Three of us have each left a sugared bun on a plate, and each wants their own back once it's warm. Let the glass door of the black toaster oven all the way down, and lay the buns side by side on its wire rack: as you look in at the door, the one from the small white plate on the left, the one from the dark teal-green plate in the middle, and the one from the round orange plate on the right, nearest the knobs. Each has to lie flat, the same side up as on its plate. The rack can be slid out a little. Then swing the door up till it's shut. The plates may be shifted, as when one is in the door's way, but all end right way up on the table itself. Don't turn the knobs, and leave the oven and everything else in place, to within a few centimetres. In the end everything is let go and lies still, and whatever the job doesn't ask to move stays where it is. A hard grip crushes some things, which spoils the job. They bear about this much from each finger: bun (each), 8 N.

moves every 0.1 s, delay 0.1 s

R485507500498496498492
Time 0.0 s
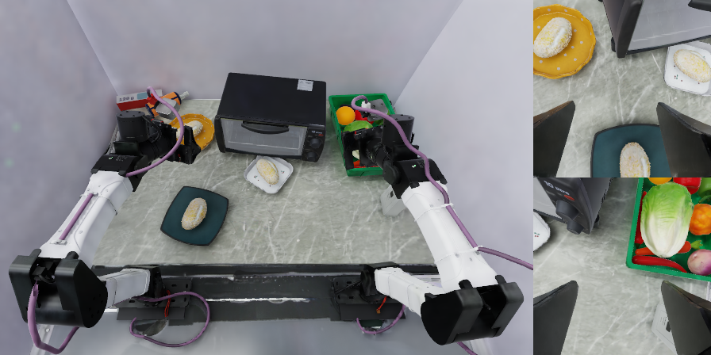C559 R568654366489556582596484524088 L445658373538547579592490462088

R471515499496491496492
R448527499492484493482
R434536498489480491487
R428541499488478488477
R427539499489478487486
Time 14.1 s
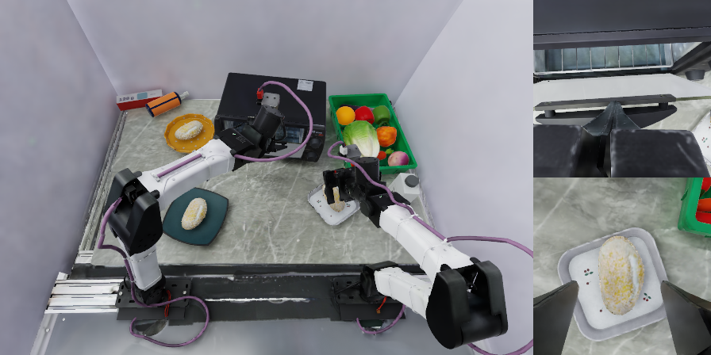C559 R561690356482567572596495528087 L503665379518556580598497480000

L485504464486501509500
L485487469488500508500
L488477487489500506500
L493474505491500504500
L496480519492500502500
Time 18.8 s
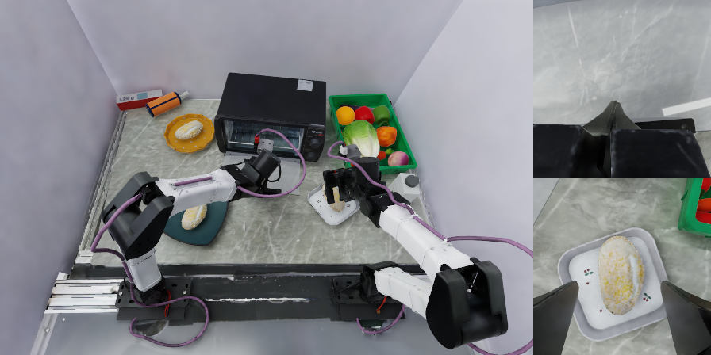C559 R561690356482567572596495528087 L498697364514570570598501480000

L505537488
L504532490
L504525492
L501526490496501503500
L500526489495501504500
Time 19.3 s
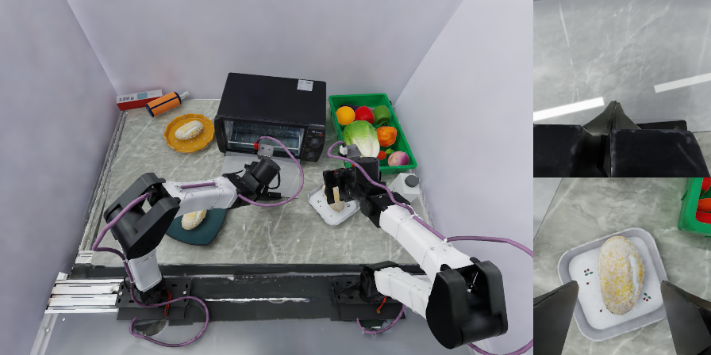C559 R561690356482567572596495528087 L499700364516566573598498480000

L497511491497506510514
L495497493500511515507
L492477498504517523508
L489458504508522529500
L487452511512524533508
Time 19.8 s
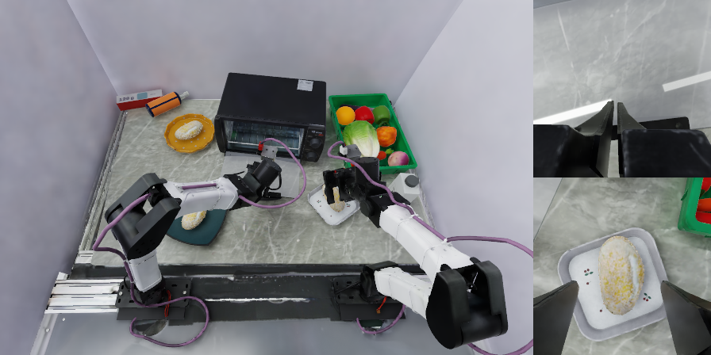C559 R561690356482567572596495528087 L498699363515568572594512469007

L490448519516526532506
L492457526518525532510
L492468528518525534506
L493476532518524534509
L495479535519524533506
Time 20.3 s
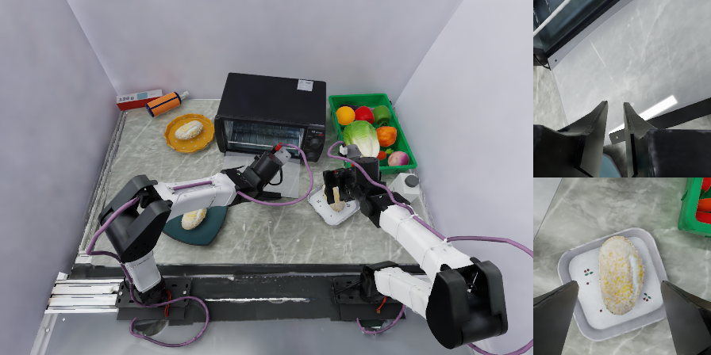C559 R561690356482567572596496528087 L494690368514563576569549446020

L495485536519524533509
L492491537519523534506
L490495536518522535509
L491494535518522535506
L493492536519522534509
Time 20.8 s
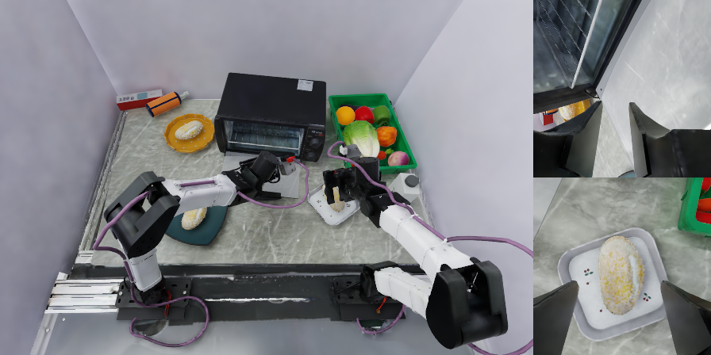C559 R561690356482567572596496528087 L492690378515556582526577442033

L494491537519523533506
L498493539515518524505
L504495540512514516500
L508493530508509507500
L511488522507506502500
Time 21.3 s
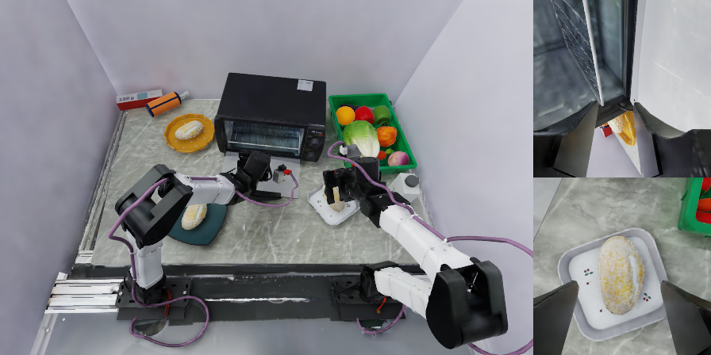C559 R561690356482567572596496528087 L487694388514552584489586449040

L513481515507504498500
L513478514507503496500
L511481512506502496500
L510482512505502496500
L509485510505501496500
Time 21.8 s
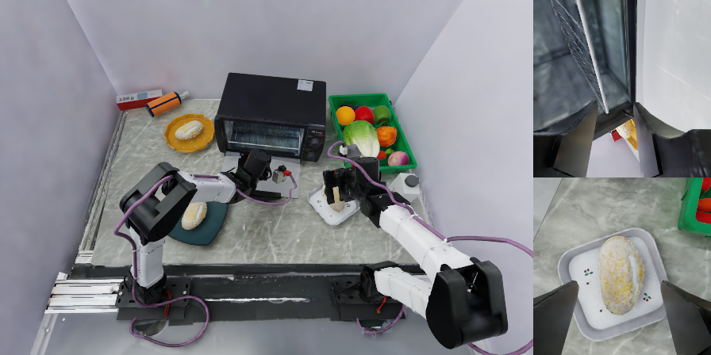C559 R561690356482567572596496528087 L490692390516549586487587453040

L505491507503501497500
L501499503
L498503501
L498504500
L498503499
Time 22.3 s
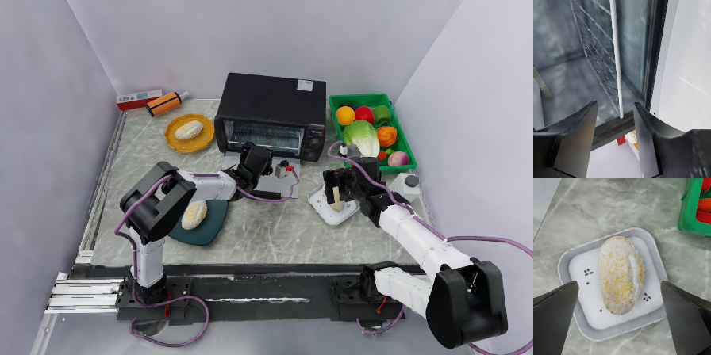C559 R561690356482567572596496528087 L491689392518545587490589456040

L499502499
L499501499
L499501499
L499501499
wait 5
L499501499
hold
hold
hold
R500510504500498503500 L500505507
R499520508501496505500 L501508515
R500531507500496505500 L502511523
R500539501500497503500 L505510528
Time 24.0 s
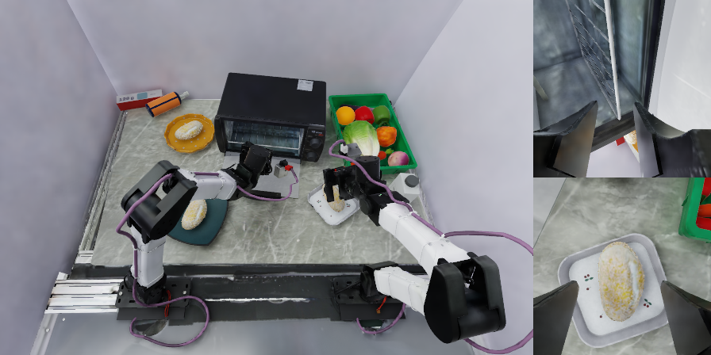C559 R561693359480566572596499528087 L490692395517547587489588454040

R498538496500496502500 L507507529
R498532497501497501500 L509504528
R499526498502497500500 L508501519
R501524498 L506499511
R501517497 L505497505501501499460
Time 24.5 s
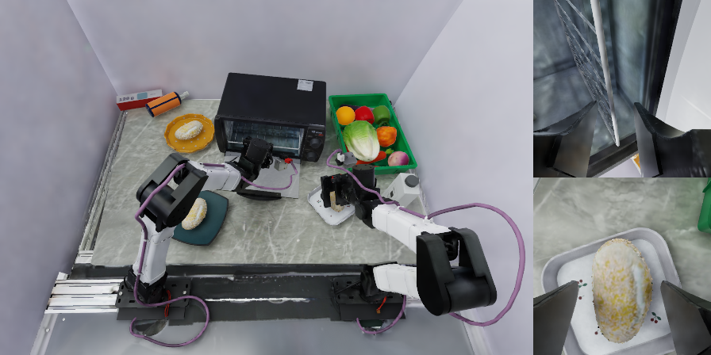C559 R560704359477566571595501530087 L491695403517547586489588454040

R501512496 L505495504502501499460
R501507495 L505495504502501499473
R502507493 L504501501499501501490
R502509491 L504501501499501501490
R502511490498498499500 L504501501499501501490
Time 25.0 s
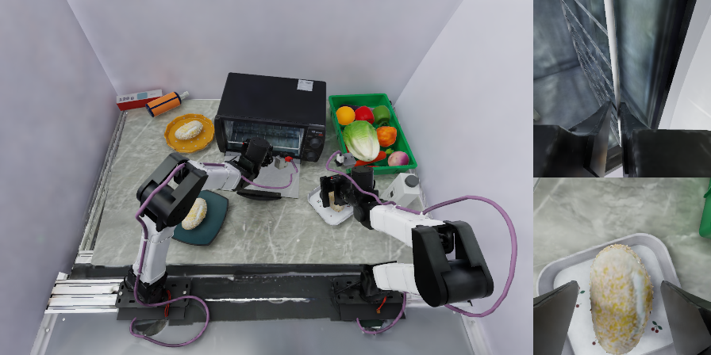C559 R560705360477564573595501530087 L491694404517545587490589456011

R502510491497499499500 L503502488
R502506494 L501502475
R501501498 L499503460
R501501499 L496503447
L495504442
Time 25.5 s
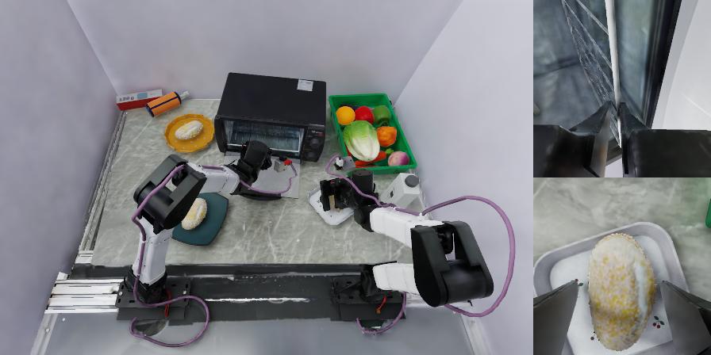C559 R560707358476565572595500531087 L490694397518544588491590457010

L496504442
L497503450
L498503457
L499503467
L500503473
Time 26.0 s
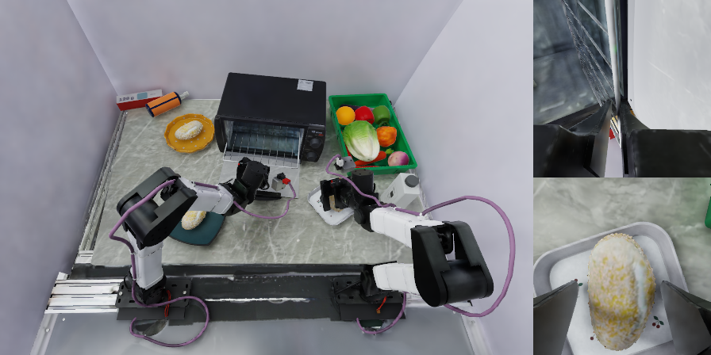C559 R561707358476566572595500531087 L488694381518545588490589456010

L501503480
L501502485
L502502488
L502502488
L502502488
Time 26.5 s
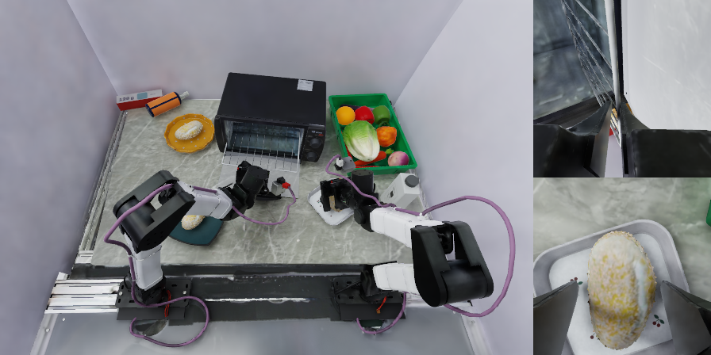C559 R561708357476566571595501531087 L488694379517545588491589456010

L502502488
L502502490
L502502493
L503502496
L502502498
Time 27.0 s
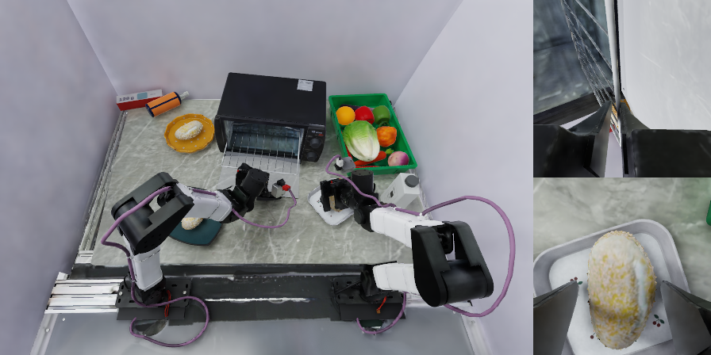C559 R561708357476566571595501531087 L487694377516545588491589456010

L502502499
L502502499
L502502499
L502501499
L502502499
L502501499
L502501500
L502501500
L502501500
L502501500
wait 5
R500499501501500500469 L501501500500501500528
R500499501501500500469 L501501500500501500528
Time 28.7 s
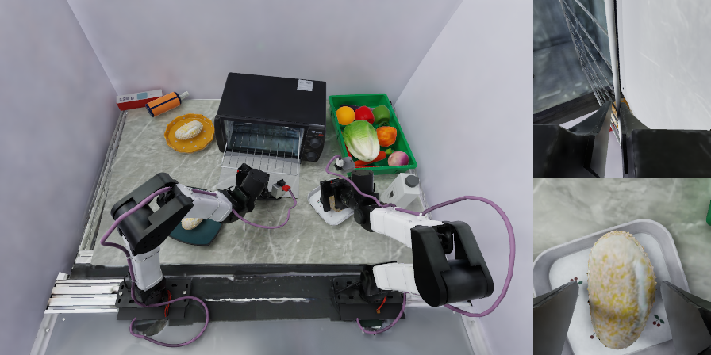C559 R561708357476566571595501531079 L488694377516546587489589455012

R500499501501500500477 L501501500500501499525
L495494506503496496500
L490491510505493495500
L490491509505493495500
L491491508505493496500
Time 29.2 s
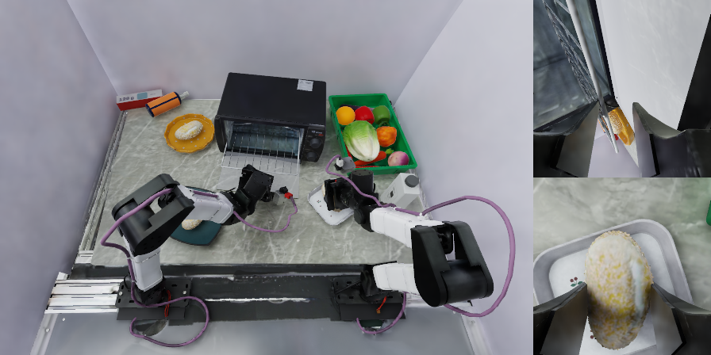C559 R561708357476566571595501531058 L491697374521550584483587453037

L490489496504494496500
L491488483503495497500
R500485500 L492486471502497498500
R500472500 L495479465502498498500
R500449500 L497464461501499497500
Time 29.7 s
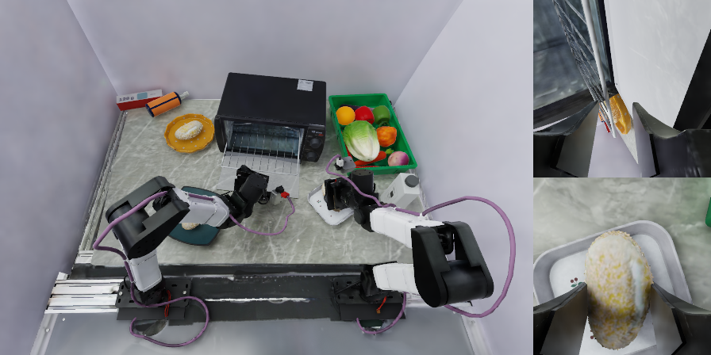C559 R561706357476566572595500531058 L487693370518546587488589456037

R499432502 L493454461499499498500
R488429500498501499500 L469459478493495490507
R478438494495503499500 L449470494487492483507
R458463490492505499500 L433490509481490478512
R445480489492508499500 L427507516476491475508
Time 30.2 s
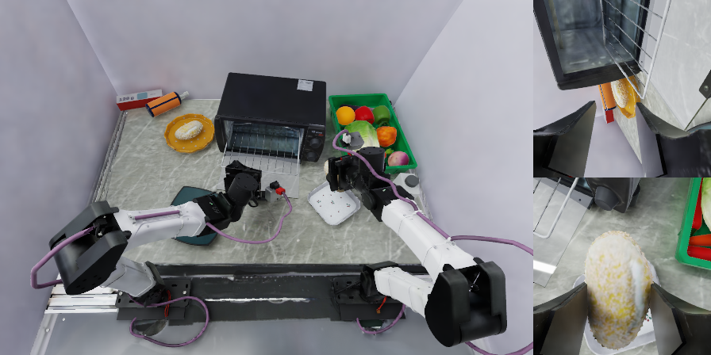C559 R553676362474558577595499532058 L476672365520542589510589456045

R440494494494512499500 L436516515474495472512
R440499500496516498500 L445517513474498469507
R441497506500519499500 L454515516475501466512
R441492510503520499500 L461507523477502464508
R440489511505520500500 L472502536479504462512
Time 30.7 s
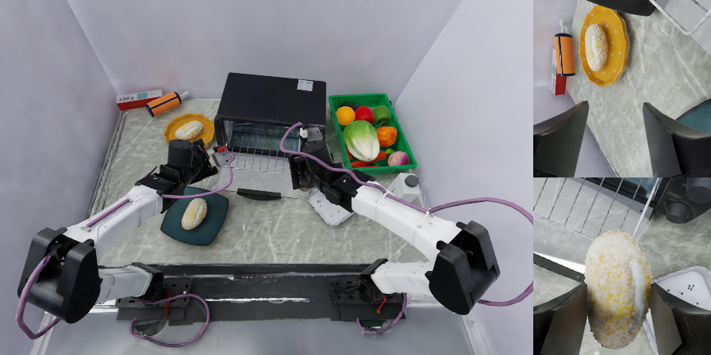C559 R524676360479563575596500527058 L442675376519556581548566443064

R440488512506520500500 L480506544479506462507
R440489511506520500500 L493515550479509464511
R440491509506519499500 L501519552480510466507
R442492508506518498500 L512520556483512470509
R443493506505517497500 L517519558485512472505
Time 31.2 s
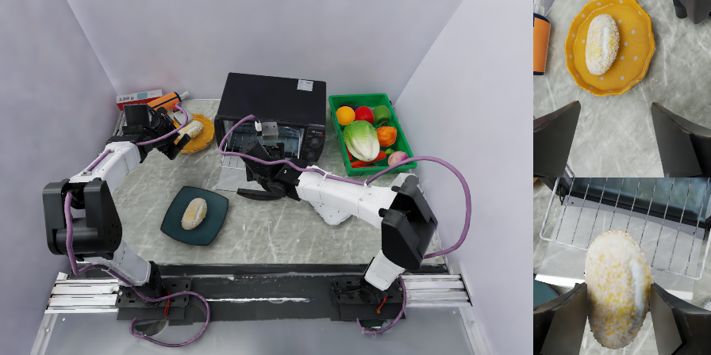C559 R494673365489558581599502513058 L429680400538560570569532435078

R456494504505516496500 L519520558486512475507
R468496502504514496500 L518520557486511476505
R491499498503511494500 L517517545487510479506
R505499498502508493500 L516515533487509481500
R512499497501506493500 L515510510489507485500
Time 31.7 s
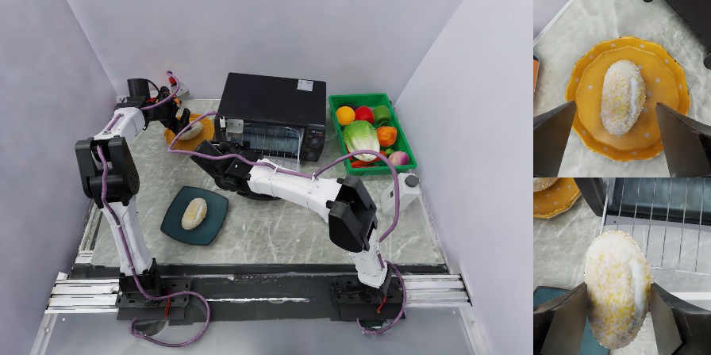C559 R477672367496555583600504502058 L430688427555557561568512428087

R511498497501505494500 L515504497491506488500
R509498498502504495500 L514501487492505491500
R508499498502504495500 L512498489495505493500
R506500498502503495500 L511498491496505494500
R503500498501501496500 L510496493497505494500
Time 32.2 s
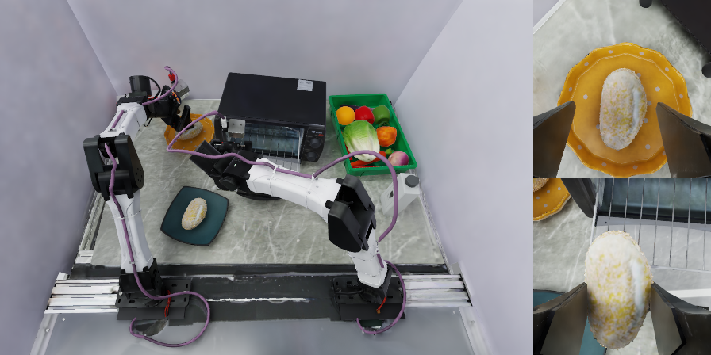C559 R479672367501555584600500498058 L431690428559557557568503427087

R501500499 L509497494498504495500
L507498497499503496500
L504503497498502498500
L502504498
L500504500
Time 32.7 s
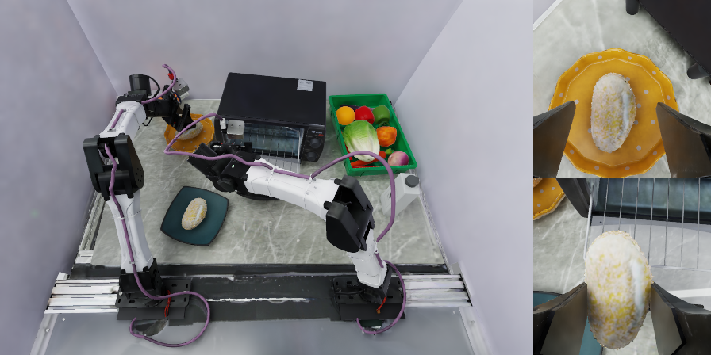C559 R480672367503554584600498498058 L434689426564555554565499424087

L499503501
L499500501
L499499501
L499498501
L499498501
L499498501
L499498501
L499498501
L499498501
L499498501
L499498501
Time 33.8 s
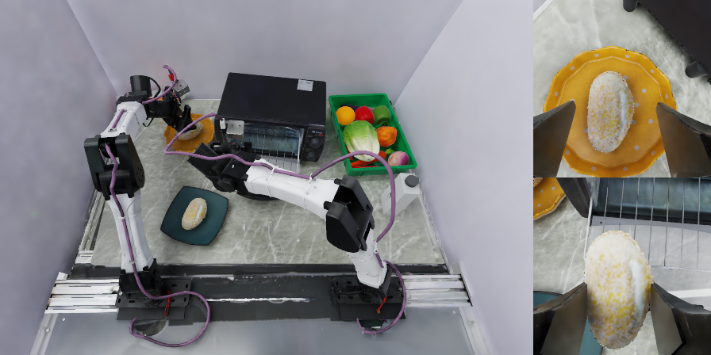C559 R480672367503554584600498498058 L434690426564556553565498424087

L499498501
L499498501
L499499501
R500503511 L495508504501503500500
R499505523 L491518506501507500500
R498508536 L492529506501506500500
R498511547 L495543499498505499500
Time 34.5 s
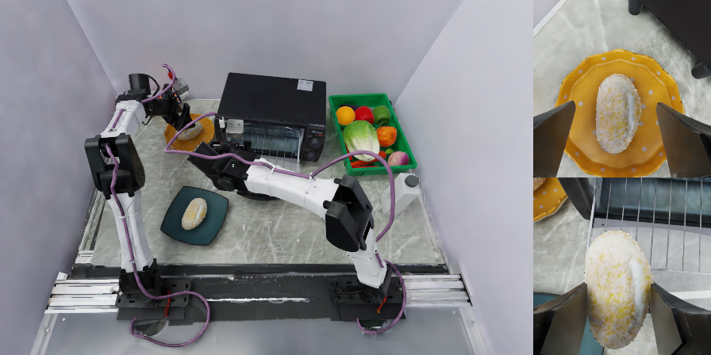C559 R479672370502553584600498498058 L431690430564554554563503422087

R498513551499501500500 L501548492495504498500
R496512550 L506543493497504497500
R495514542 L507538495498504497500
R495517535 L506536495498503497500
R497520524 L506528496499503497500
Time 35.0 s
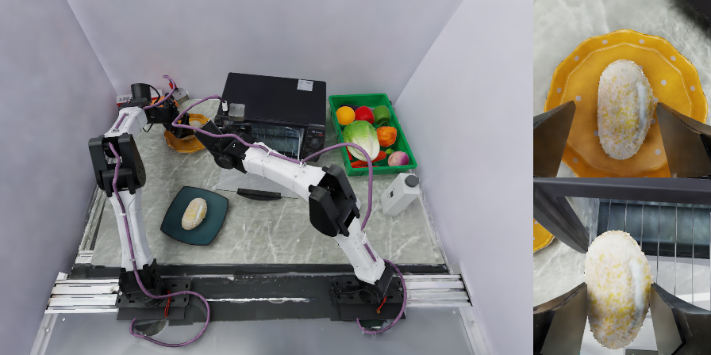C559 R479677388505554584600498496058 L430701428565556552562501422087

R496521517 L506521495499502497500
R496520510 L506516495498502497500
R496520507 L506514495498502497500
R499525505 L506512495498502497500
R501530505 L506512495498502497500
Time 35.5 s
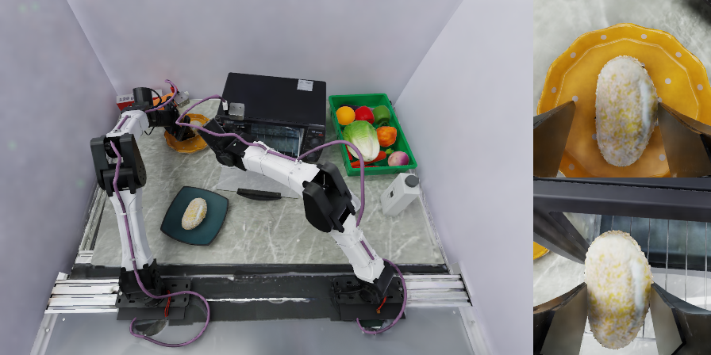C559 R478682392503553585600499497058 L430704429565556552562502421087

R502527504 L505512494498502497500
R502521504 L504512494497502498500
R503514503 L503508496
R503511503 L501503498
R504511502
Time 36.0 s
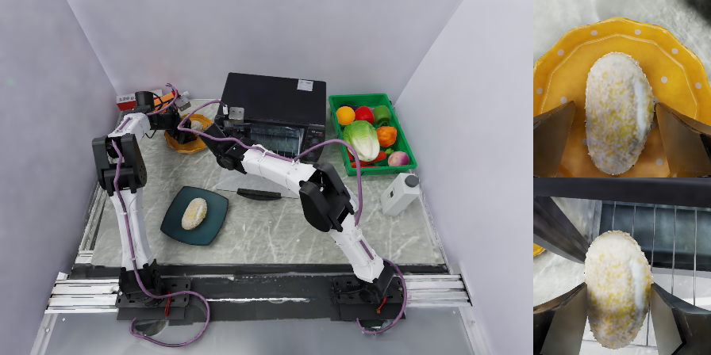C559 R477685393503553585600499497058 L431708427567555550560498420087

R504512502 L500496500
R504511501 L500496500
R502508501 L500496500
R500505500 L500496500
R499503499 L500496501
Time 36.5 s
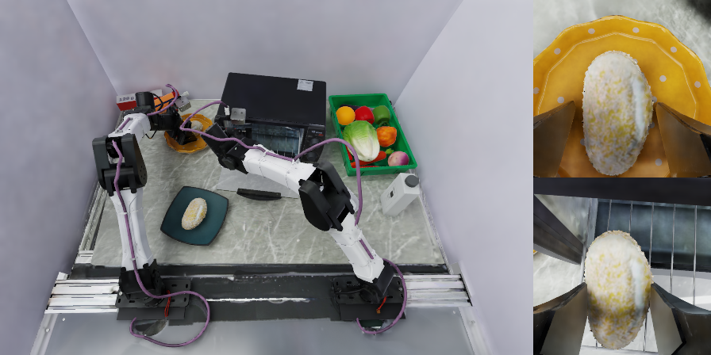C559 R479688393503554584600499497058 L431708427567555549560498420087

R499503499 L500496502
R499503499 L500495502
R500503499 L500495502
R500503499 L500496502
R500503499 L500497502
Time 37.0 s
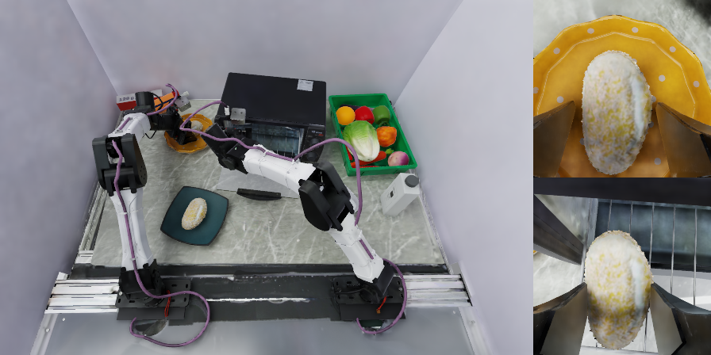C559 R478688394503554584600499497058 L431707427567556549560498420087

R500502499 L500497501
R500502499 L499498501
R500502499 L499498501
R500502499 L499498501
R500502499 L500498501
R500502499 L500498501
R500502499
R500502499
R500502499
hold
R500501499500500500522 L500499501501499500469
R500501499500500500522 L499499501501499500469
R501500499500500500517 L499499501501499500477
R500493501
